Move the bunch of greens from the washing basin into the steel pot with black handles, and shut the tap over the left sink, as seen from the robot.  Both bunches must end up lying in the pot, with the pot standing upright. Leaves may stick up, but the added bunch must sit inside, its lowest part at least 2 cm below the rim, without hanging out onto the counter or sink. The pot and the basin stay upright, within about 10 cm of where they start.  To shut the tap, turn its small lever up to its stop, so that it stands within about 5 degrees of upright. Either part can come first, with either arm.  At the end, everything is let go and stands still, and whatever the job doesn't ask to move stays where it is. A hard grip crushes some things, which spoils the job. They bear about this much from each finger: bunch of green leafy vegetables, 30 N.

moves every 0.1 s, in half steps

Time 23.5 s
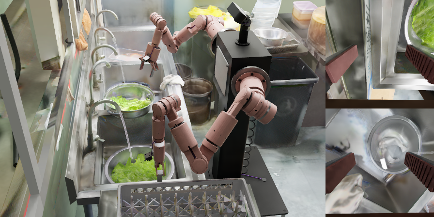C535 R474782747471596498429480568081e518752783 L496780527498600501488499599081e534743506

L488492515500504504493
L473484531501508510493
L454472554500516516480e479468494
L442464572502522522484e470458497
L434460578499524526472
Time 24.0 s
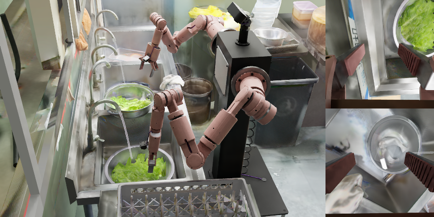C535 R474782747471596498430480568081e518752783 L486774539485599502501499600057e530738507

L427458587499526526481
L422468590501528528471
L420478590503528528481e479486526
L421492586507526529481
L421504582511522533491
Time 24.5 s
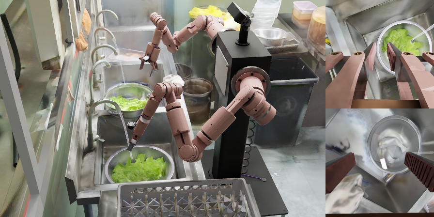C535 R474782747471596498430480568081e518752783 L463769562459590512527499596019e525736513

L423520579511520531488
L426530575511522529492
L433530567511520525493
L437530562510516523500
L455522546506512517493
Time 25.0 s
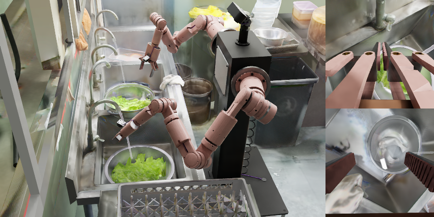C535 R474782747471596498430480568081e518752783 L444776580441575530544500590002e531746515

L475516530505508511500
L486504517503504506500
L497500508
L497498506
L500496504
L500496504
L497498506
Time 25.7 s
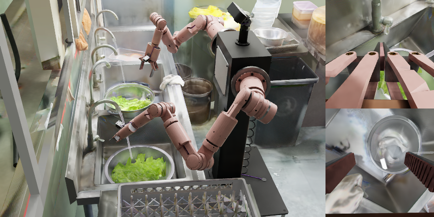C535 R474782747471596498430480568081e518752783 L442777582439572532547500588000e533749516

L500498504
hold
hold
L491512505500502502500
L487524513502506502500
L480538518504508504500
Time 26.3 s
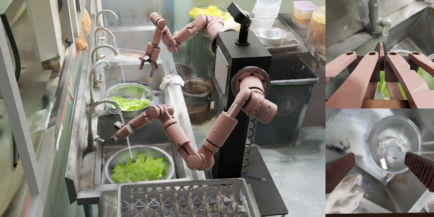C535 R474782747471596498430480568081e518752783 L439780585438570535550500587000e533749516

L474548521503510506500
L473548523502510504500
L473544523502508504500
L473520525
L471502525
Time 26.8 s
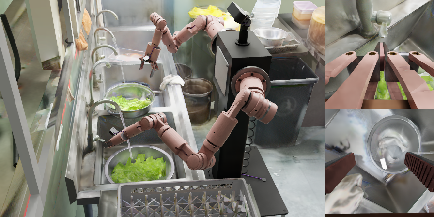C535 R474782747471596498430480568081e518752783 L431790591438568540555501583000e533751520

L482478518
L497462508
L493460507
L491462511
L486464515
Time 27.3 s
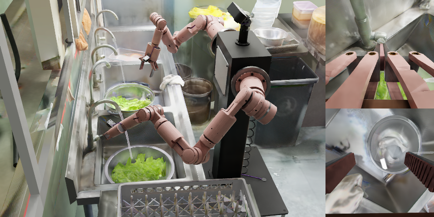C535 R474782747471596498430480568081e518752783 L429781594438568540556501583000e528747523

L484470516
L484478516
L484484516
L493490509
L498494502
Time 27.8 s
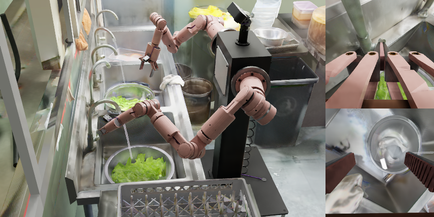C535 R474782747471596498430480568081e518752783 L425777597438567540555501583000e525743526

L500500500
hold
L498500502
L498498504
L498498504
L498500504
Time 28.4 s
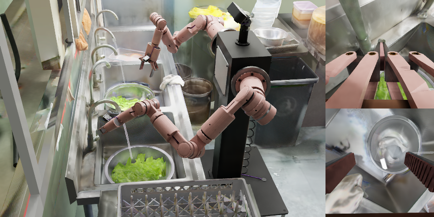C535 R474782747471596498430480568081e518752783 L425777598438567540555501583000e524743526

L496500504
L496500504
L498500502
L498498504
L498500504
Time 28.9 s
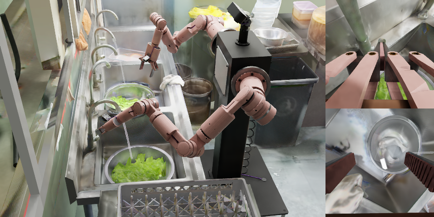C535 R474782747471596498430480568081e518752783 L424777598438568540555501583000e524742527

L500500500
hold
L500500500
L502498498
L504498498
hold
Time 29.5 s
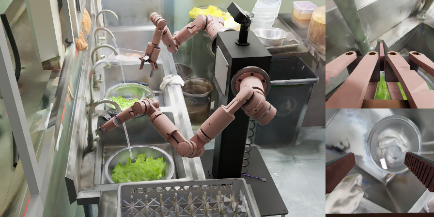C535 R474782747471596498430480568081e518752783 L424776599438567541556501583000e524743526

hold
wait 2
L517498488500500500514
L533496473500500500506
L554498459500500500507
L574500449
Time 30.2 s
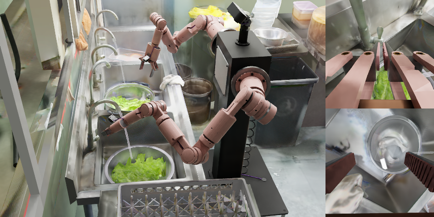C535 R474782747471596498430480568081e518752783 L434775593438567541556501583006e528745519

L564512462490520499508
L550522481482538498508
L541524488478544500512
L539528494476548500509
L537530496476548500512
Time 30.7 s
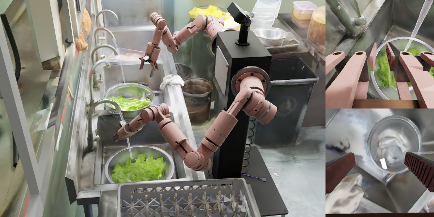C535 R474782747471596498430480568081e518752783 L448782589457576549583513554020e529738507

L536530498476546500508
L538530500476546500512
L540530500476548500509
L538530502476548500512
L538530504476548500508
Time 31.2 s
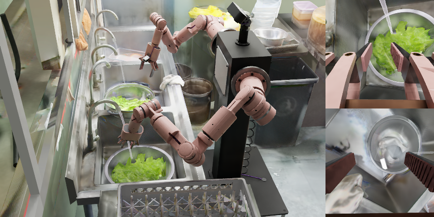C535 R474782747471596498430480568081e518752783 L459791588480588544598520506037e523729510

L537532508476548498512
L535532508476548498509
L543542516478546500513
L552554523480542500509
L557564530482542500514
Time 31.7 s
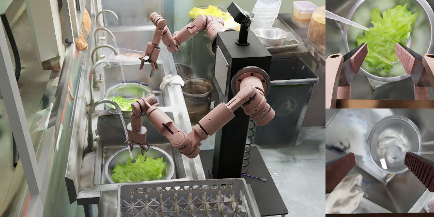C535 R474782747471596498430480568081e518752783 L470802591496595530592515463052e518727520

L557570536482540498510
L556572538480540498515e502542577
L556570540480540500510e509550583
L558570544482538498514
L554568540482538498509
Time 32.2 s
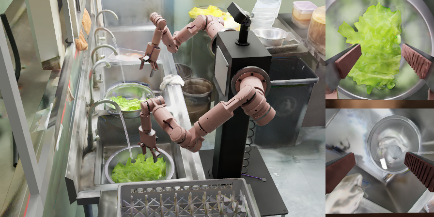C535 R474782747471596498430480568081e518752783 L486823602506599509568503427074e519737540

L539548528486528499510e521536565
L528532519492518499506e525538549
L518516516498508500500
L506504505
hold
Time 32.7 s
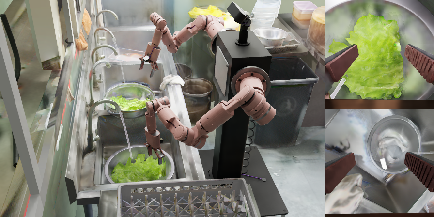C535 R474782747471596498430480568081e518752783 L491829605507600503559498419080e522742551

hold
L497516506
L497530512
L498542518500502498500
L498552522e525520553
L500550516e529524547
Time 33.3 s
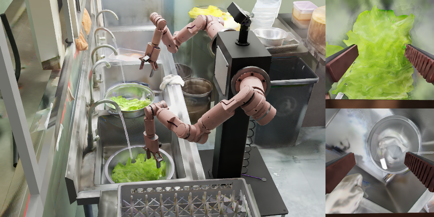C535 R474782747471596498430480568081e518752783 L490839609507600503558498419080e525744558

L509550511
L502538502
L496528498
L492522495
L491520493
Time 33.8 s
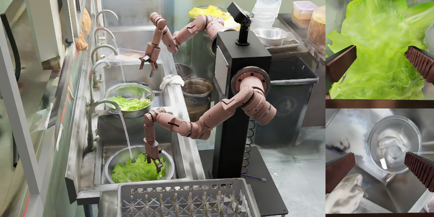C535 R474782747471596498430480568081e518752783 L489849608507600503558498419080e527745563

L491518493
L491516493
L494508497
hold
hold
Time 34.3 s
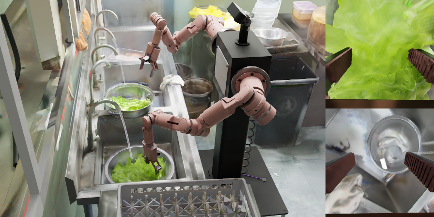C535 R474782747471596498430480568081e518752783 L488852607508600503558498419080e527744566

hold
L500502500
L500504500500502500500
L498504498
L498504498
L500504500
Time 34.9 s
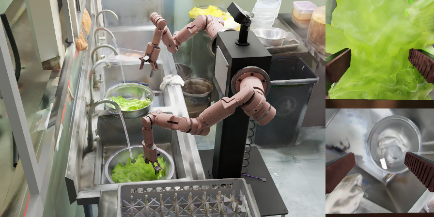C535 R474782747471596498430480568081e518752783 L487852607507600503557498418080e527743567

L500506500
L500506500
hold
L500504500
L500506500e502492516
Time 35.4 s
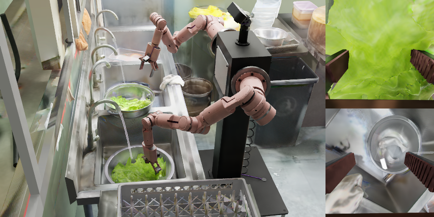C535 R474782747471596498430480568081e518752783 L487854607507600503557498418080e527742568

L500504500
L500504500
L500504500e502488518
L500504500e502486520
L500504500e502484524
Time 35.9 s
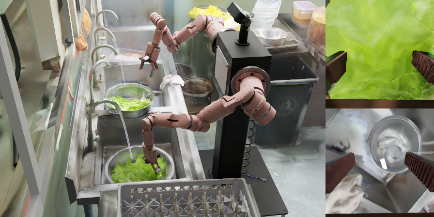C535 R474782747471596498430480568081e518752783 L487855607507600503558498418080e528741570

L500504500e502484524
Le504488523
Le506494517
Le507496515
Le505496515
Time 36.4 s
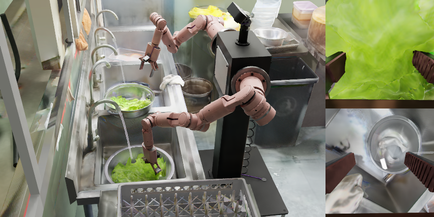C535 R474782747471596498430480568081e518752783 L487855607507600503558498418080e527740571

Le505494515
L500500498498500500492e501492514
L498500500498500500492e502490516
L498500500500500500483
L502500502500500500483
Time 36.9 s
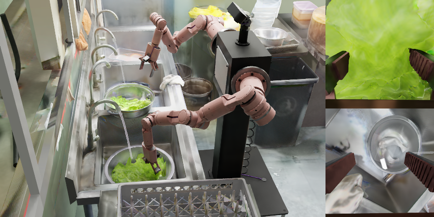C535 R474782747471596498430480568081e518752783 L487855608507600502557498418074e527738573

L500500500500500500483
L508502497498500498492
L504500498500500500492
L502502500500500500492
L500502498e501494508
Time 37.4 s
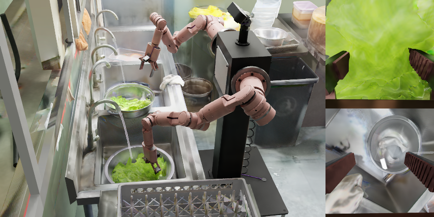C535 R474782747471596498430480568081e518752783 L487855608507600503557498418074e527739572

hold
hold
hold
hold
hold
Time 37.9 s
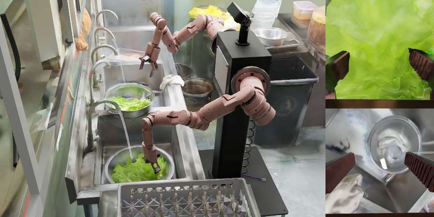C535 R474782747471596498430480568081e518752783 L487855608507600503557498418074e527739572

L500484498502498498490
L500468498502496498490
L497462494502494498490
L498456496504494496490
L498450496513486487490e492504463
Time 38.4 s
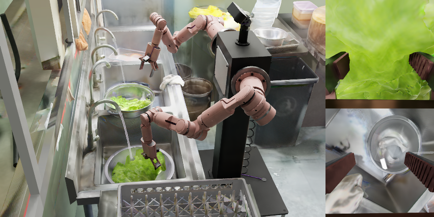C535 R474782747471596498430480568081e518752783 L487844607511599507562499421074e524741560

L498446496518478480490e489494467
L500442498525472476490
L498438496529470473490
L499438494533470471490
L496436496537470472490
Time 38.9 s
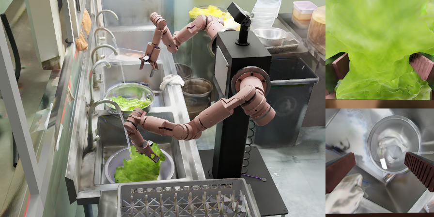C535 R474782747471596498430480568081e518752783 L487828605528588538580500441074e521739548

L490438497539466476490
L484438502536462480490
L484440500536466482490
L484440502538468484490
L489434507531472487490
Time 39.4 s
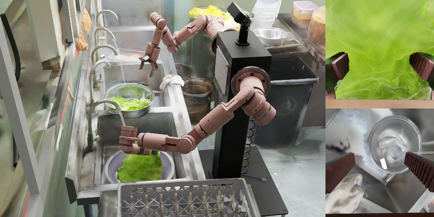C535 R474782747471596498430480568081e518752783 L482812605524566572594501467075e524742533

L495428508525478489490
L500418518517480494490
L499408530506478499490
L504408535504478500490
L504406535504478500490
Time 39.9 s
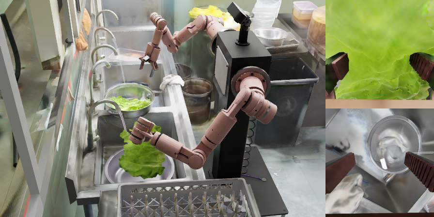C535 R474782747471596498430480568081e518752783 L480785610506555583600500492075e534753523

L504404535506480499490
L504402537506480499490e507512515
L504398537502476500490e500506520
L504394535502476500490
L507392531502476500490
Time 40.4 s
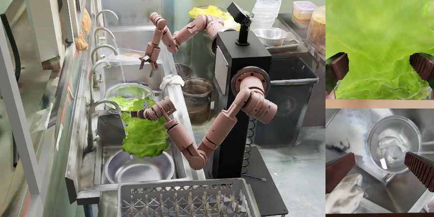C535 R474782747471596498430480568081e518752783 L479758616484554582598500519075e534753525

L505390531500474500490
L504394541498474500490
L501398552498474500490
L492414576498476500490
L486430593498476500490
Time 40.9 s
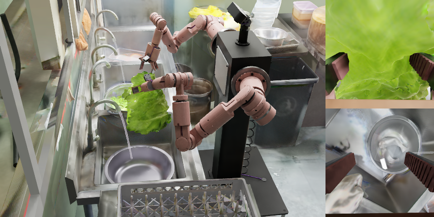C535 R474782747471596498430480568081e518752783 L475731628460555573587499549075e523742539

L485454603496482500490
L481474607496488500490
L479492606496492498490
L477506604496496498490
L475510602496496498490
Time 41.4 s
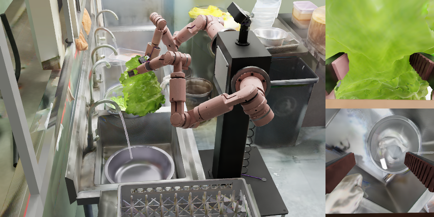C535 R474782747471596498430480568081e518752783 L465726653450557565579500561075e519730561

L477512602494496497490
L480512592496498498490
L483510583496498498490
L490510561
L497506544498500500490
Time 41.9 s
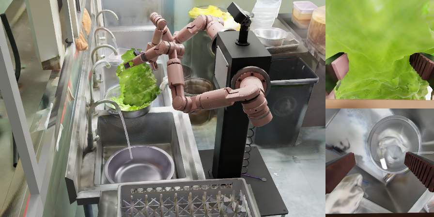C535 R474782747471596498430480568081e518752783 L458727672448558562576499565075e521721575

L503506524
L509506513
L509508509
L509508509
L509506509
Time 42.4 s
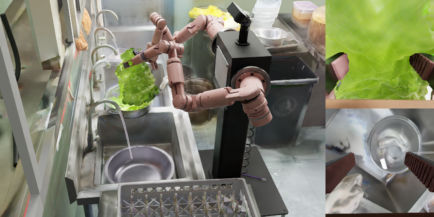C535 R474782747471596498430480568081e518752783 L458727673447558562576500565075e521720577

L509506509
L505504507
L504502502
hold
hold
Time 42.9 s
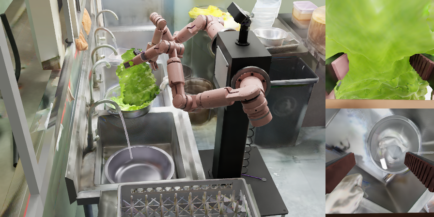C535 R474782747471596498430480568081e518752783 L458728674448559562576500565075e521720577

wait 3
L500518502
L500534502498500498490
L498552502496500498490
L498560504496500498490
L497564506
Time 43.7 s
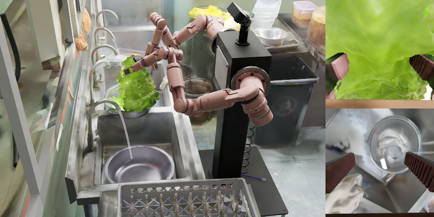C535 R474782747471596498430480568081e518752783 L458739675449561560576500565075e523724576

L495560508496500498490e499514490
L488546515e494494495
L480528520
L479522524
L479520526
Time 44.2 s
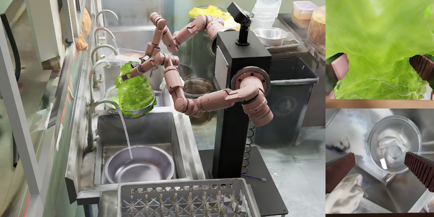C535 R474782747471596498430480568081e518752783 L454750680449562559576500565075e523724578

L479518528
L477518528
L479520526
L479524524e504462523
L482526522498500498490e505458525
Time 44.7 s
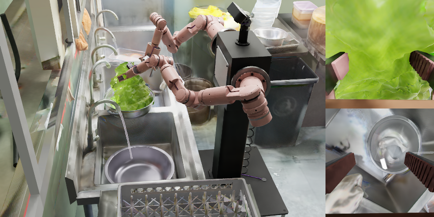C535 R474782747471596498430480568081e518752783 L448754687449562560577500564075e525717584

L482526518
L490528515
L493532509
L497536506e509486515
L502534502e503496506
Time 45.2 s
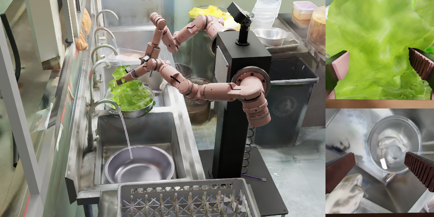C535 R474782747471596498430480568081e518752783 L446763691450563560577500564074e528712590

L498534496e506506505
L500536496e507508507
L502532498e507504509
L502530498e509500511
L500518498e509496511
